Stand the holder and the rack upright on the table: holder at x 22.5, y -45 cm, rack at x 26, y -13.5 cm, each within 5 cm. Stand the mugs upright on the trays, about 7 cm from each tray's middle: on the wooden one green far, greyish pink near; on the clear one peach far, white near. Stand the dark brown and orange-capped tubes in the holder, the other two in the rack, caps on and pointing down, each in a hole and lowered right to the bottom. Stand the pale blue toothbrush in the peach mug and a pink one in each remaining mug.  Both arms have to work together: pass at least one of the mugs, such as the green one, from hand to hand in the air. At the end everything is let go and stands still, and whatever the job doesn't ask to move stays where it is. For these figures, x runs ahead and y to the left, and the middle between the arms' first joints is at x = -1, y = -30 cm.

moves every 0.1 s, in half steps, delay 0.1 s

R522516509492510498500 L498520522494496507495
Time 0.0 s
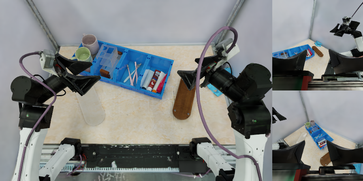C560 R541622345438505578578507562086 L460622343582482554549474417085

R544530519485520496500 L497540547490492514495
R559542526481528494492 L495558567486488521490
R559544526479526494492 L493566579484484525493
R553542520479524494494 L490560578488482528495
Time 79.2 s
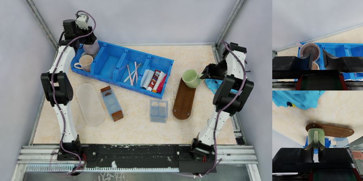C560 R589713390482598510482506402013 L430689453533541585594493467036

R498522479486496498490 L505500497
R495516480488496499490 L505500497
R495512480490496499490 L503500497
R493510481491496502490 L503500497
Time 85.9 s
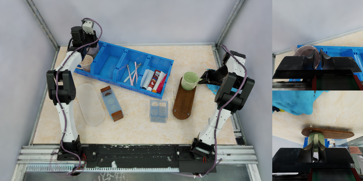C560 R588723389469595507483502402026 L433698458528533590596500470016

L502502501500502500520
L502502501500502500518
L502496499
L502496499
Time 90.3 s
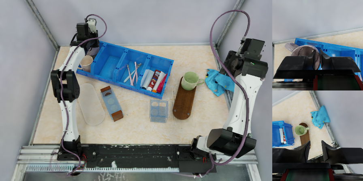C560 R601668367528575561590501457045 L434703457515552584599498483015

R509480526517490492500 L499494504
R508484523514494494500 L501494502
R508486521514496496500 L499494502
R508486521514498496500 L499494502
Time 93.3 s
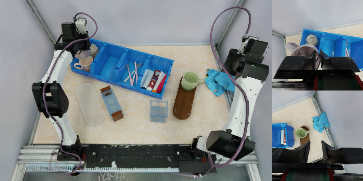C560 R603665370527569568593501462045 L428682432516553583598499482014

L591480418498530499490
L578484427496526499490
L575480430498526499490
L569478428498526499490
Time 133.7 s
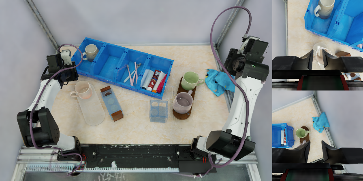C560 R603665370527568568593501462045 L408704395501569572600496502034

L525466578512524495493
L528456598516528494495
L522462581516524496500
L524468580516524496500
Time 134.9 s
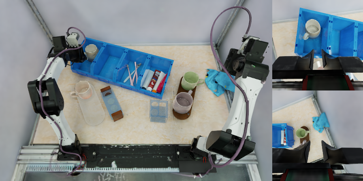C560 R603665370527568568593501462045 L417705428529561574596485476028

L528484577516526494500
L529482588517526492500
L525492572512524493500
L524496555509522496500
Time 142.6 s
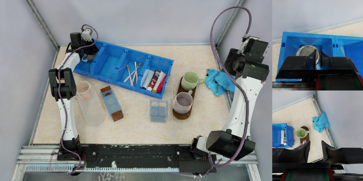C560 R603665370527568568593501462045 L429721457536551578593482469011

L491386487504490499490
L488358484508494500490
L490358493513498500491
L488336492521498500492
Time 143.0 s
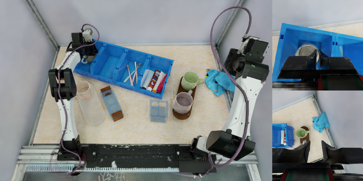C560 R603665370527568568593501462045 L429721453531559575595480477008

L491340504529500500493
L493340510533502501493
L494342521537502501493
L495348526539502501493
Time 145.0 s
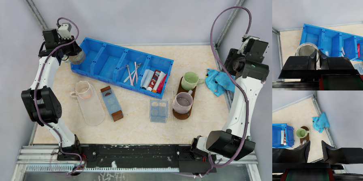C560 R603665370527568568593501462045 L416682422528550582596481478007

L494522442499504502493
L506520437498500501493
L512524422496498501493
L522514419496490499493
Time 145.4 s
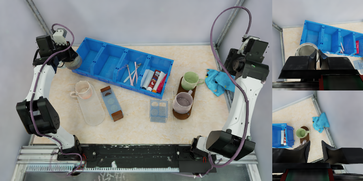C560 R603665370527568568593501462045 L415680411527549583596482479007

L528508425496484499493
L534514427492478500493
L529528450488482499493
L528540448484478497493
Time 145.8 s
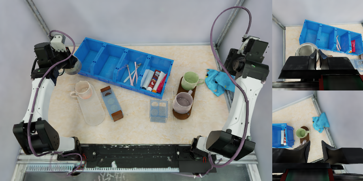C560 R603665370527568568593501462045 L419673397522544587597484483007

L523550444482474497493
L526556433480470498493
L519552449482474499493
L517552451484472499493
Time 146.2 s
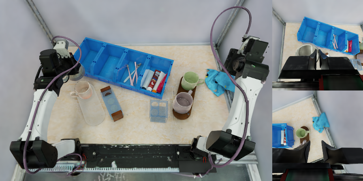C560 R603665370527568568593501462045 L425671386516544588598483490007

L513564450483470501493
L515578442480468503493
L521584435480468503493
L516586438482464503493
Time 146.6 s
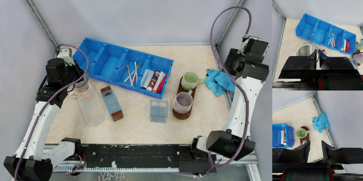C560 R603665370527568568593501462045 L431672376510544589598481498007

L506588452482464505493
L500602456481464507493
L497612462483464508493
L497616462485464510493
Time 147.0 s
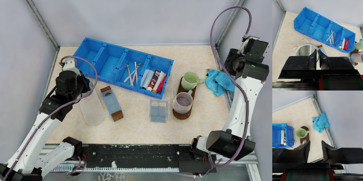C560 R603665370527568568593501462045 L437677366504544590598479506007

L494622469485468510493
L489622480488470511493
L482626489490472512493
L482600497492476512493
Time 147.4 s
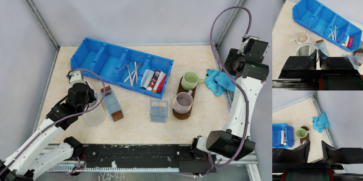C560 R603665370527568568593501462045 L439690359498548588597479514007

L487584502495480511493
L488568507499484510493
L488572507499486512493
L487578502494486513493
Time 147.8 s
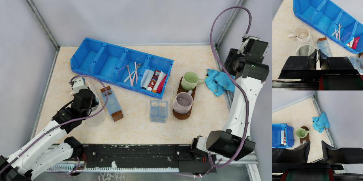C560 R603665370527568568593501462045 L439699358494548587596478518007

L487568502494488515493
L487560502494488513493
L485560502494488515493
L484562499493488517493
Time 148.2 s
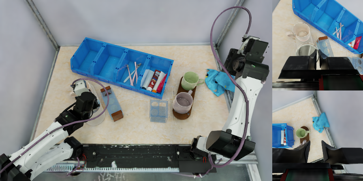C560 R603665370527568568593501462045 L439703358494547588596477519007

L484564499491488516493
L484564499491490518493
L482560499491490518493
L482556499491490518493
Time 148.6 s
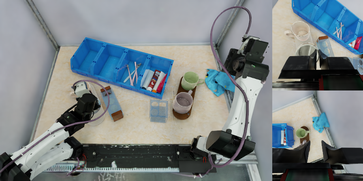C560 R603665370527568568593501462045 L440706358494547588595476519007

L480552498491490518493
L482550499491490518493
L480550496491490518493
L480550496488490519493
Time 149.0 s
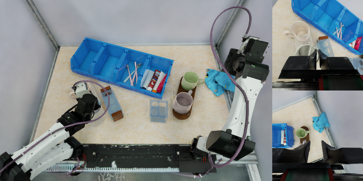C560 R603665370527568568593501462045 L440707358494546588595476519007

L481546494489492518493
L484530497492492512493
L488514499498494508493
L492504500
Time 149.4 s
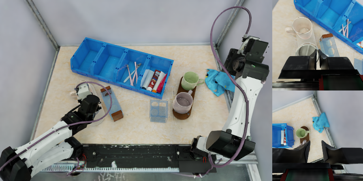C560 R603665370527568568593501462045 L438712357488550586596483523007

hold
hold
hold
hold
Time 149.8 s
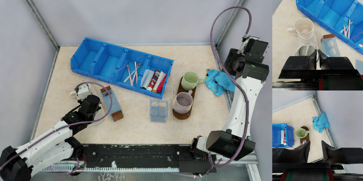C560 R603665370527568568593501462045 L437712358486549586596485525007

hold
L503516497485502494493
L506530495473502486493
L509540492468502482493
L511536491466504480493
L519516493476506481493
L521504498486508483493
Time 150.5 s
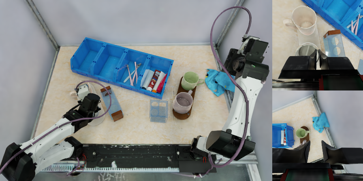C560 R603665370527568568593501462045 L436720356486561578595485529007

L521500500493506488493
L516502501495506490493
L514506502496504491493
L514512502496504491493
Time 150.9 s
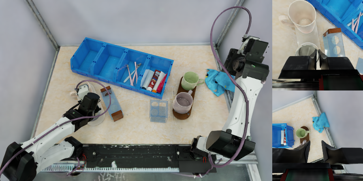C560 R603665370527568568593501462045 L437721356488563577594483529007

L513518500496504493493
L509518498496504493493
L508518494493504494493
L505518491491504495493
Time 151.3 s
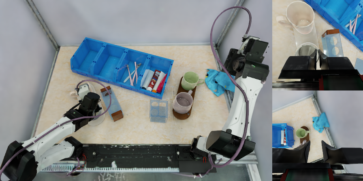C560 R603665370527568568593501462045 L438721357490562578594481528007

L505518491490504497493
L505518491490504497493
L505518491490504497493
L503518488490504497493
L503518488490504497493
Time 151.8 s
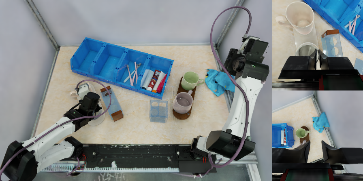C560 R603665370527568568593501462045 L438721358490562578594480528007

L503518488490504497493
L503518488492504498493
L503518488492504500493
L503516488492504500493
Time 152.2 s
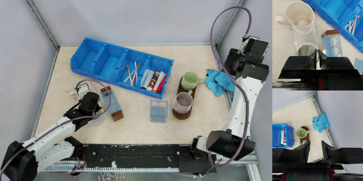C560 R603665370527568568593501462045 L438721358490562578594479528007

L503516488492504500493
L500510492496502501493
L500506494498500501493
L499502496
L499500498499500502493
L501500498499500502528
L501500498499500502528
L501500498499500502525
hold
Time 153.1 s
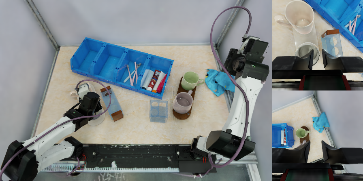C560 R603665370527568568593501462045 L438721358490562578594479528033

L501496498
L501496498
L498496499
L492470500
L484442499
L479414500
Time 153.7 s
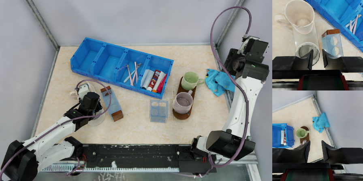C560 R603665370527568568593501462045 L438721357490563577594480528034

L480394503
L482408497
L486430490494506507500
L512460510489514509500
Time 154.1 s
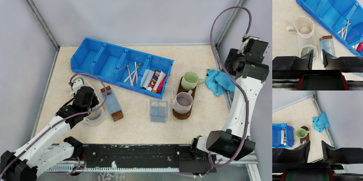C560 R603665370527568568593501462045 L436707359490560580593476529034

L534478535486522513500
L552490557486526513500
L561494568486530513500
L568486574491530510500
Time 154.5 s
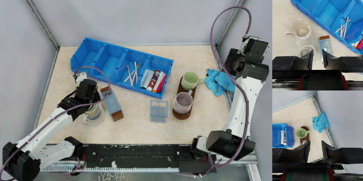C560 R603665370527568568593501462045 L440705363493566574596484524034

L573468580499532504500
L556466564504524501500
L557472561501526502500
L559476561499526504500
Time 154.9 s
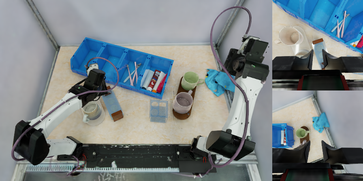C560 R603665370527568568593501462045 L449705372498571571598489514034

L572474575496530505500
L556480558497524503500
L553484553496526505500
L556484552494528507500
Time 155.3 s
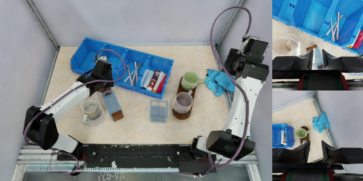C560 R603665370527568568593501462045 L457704382503573569599491505034

L568482568493532508500
L554486551494526507500
L552494544491526508500
L553492540489528509500
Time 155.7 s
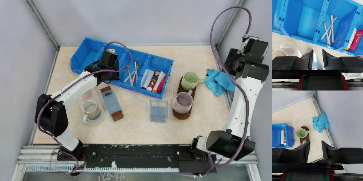C560 R603665370527568568593501462045 L465704392508575566600493495034

L569486558489532509500
L554492543491528508500
L550500535489528509500
L549502533486528511500
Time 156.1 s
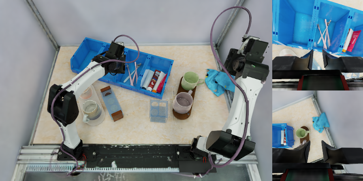C560 R603665370527568568593501462045 L473703401512577562599495486034

L557494546489530509500
L543498529492524506500
L530516511490522507500
L524520503491520508500
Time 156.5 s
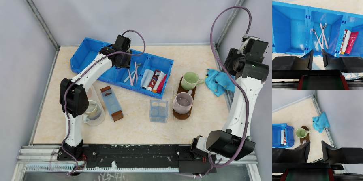C560 R603665370527568568593501462045 L480704408515580558597498477034

L529516515494518507500
L531516515496518505500
L526514512496516505500
L521508508497514503500
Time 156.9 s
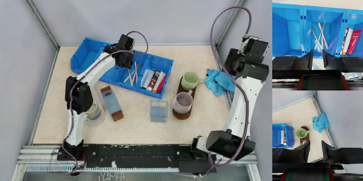C560 R603665370527568568593501462045 L483707411516582555596500472034

L519502508498514501500
L520500510498512501500
L521502508498512501500
L519504508498512501500
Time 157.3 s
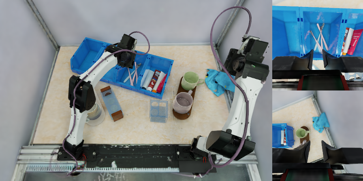C560 R603665370527568568593501462045 L484709413517583553595500470034

L515504500498512501500
L511500497498510501500
L511496499500510500500
L511492499500508500500
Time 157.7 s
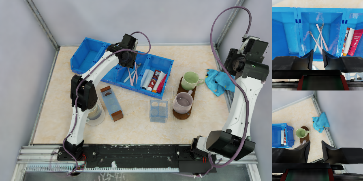C560 R603665370527568568593501462045 L485710413517584552595501468034

L511494499500508500500
L511494499500508500500
L509496498500508500500
L505498497
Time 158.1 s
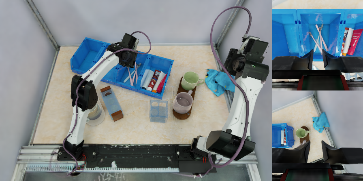C560 R603665370527568568593501462045 L486710414518583552594501467034

hold
hold
hold
hold
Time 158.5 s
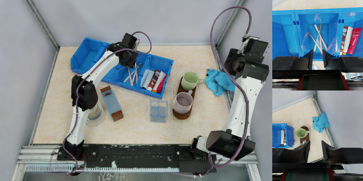C560 R603665370527568568593501462045 L487709413519584551593501464034

L498514514508484502500
L495528524515470506500
L494542536522458511500
L490556543525448514500
L484560547527442516493
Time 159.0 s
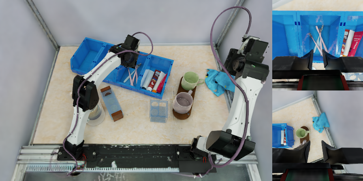C560 R603665370527568568593501462045 L488712415512582557596505471034

L477558551529438515493
L472550552533436516491
L474536555536436513500
L475528551535446508500
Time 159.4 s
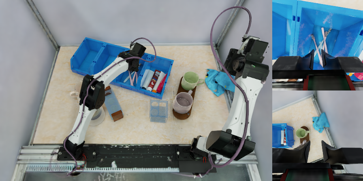C560 R603665370527568568593501462045 L487724419491577563598517494026

L476528541532456505500
L473516528526466503500
L475518520520476502500
L476528512514482502500
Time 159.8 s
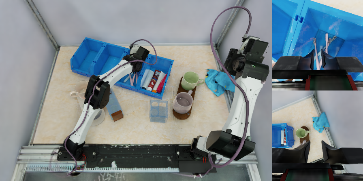C560 R603665370527568568593501462045 L486729424479570568598519511024

L476538505510486503500
L477532506510488503500
L479526508510488501500
L479520508510488501500
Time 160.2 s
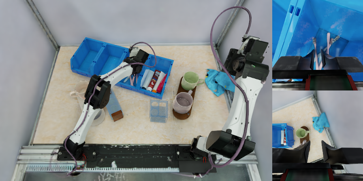C560 R603665370527568568593501462045 L485734423477569569597519513024

L479516508510488503500
L478520504506490502500
L479524502506490502500
L477526500503490503500
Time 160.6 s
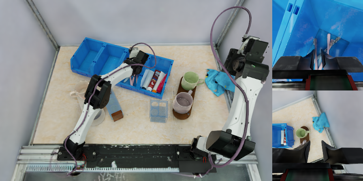C560 R603665370527568568593501462045 L485735424477567570597519514024

L480524496501492502500
L481522494499492502500
L481522494499492502500
L481522494499492502500
L481522494499492502492
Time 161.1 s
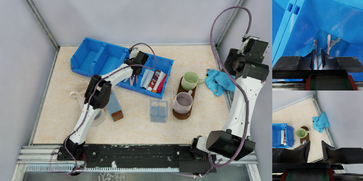C560 R603665370527568568593501462045 L484736425476566571597519515024

L481522492499494502492
L484522489497496503487
L481520488492496506492
L479520487491498508493
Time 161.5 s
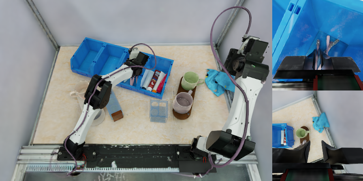C560 R603665370527568568593501462045 L485736426477564574597515518012

L477520485490498507500
L479520487491498508500
L479520487491498508500
L481520488491498508491
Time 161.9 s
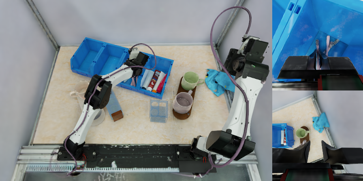C560 R603665370527568568593501462045 L485736426477564574597515518009

L481520488491498508491
L481518488491498508492
L481518488491498508492
L481518488491498508492
L480518490491498508492
L481518488491498508492
L482518489491498508492
L482518489491498508492
L481518488491498508492
L482518489491500508492
L481518488491500508492
L481518488491500508492
L487496496491500508492
L493476502491500508492
L500446508492500506492
